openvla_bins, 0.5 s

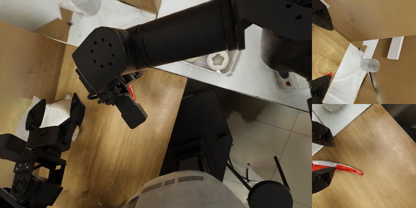R -86 -79 642, 12 -11 99, -81 56 16, 43. L -270 -28 539, -8 -85 52, 98 -18 -13, 92. Camera 700, -12 11 -99

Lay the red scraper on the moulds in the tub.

118 131 133 128 126 134 120 128 128 128 128 128 128 255
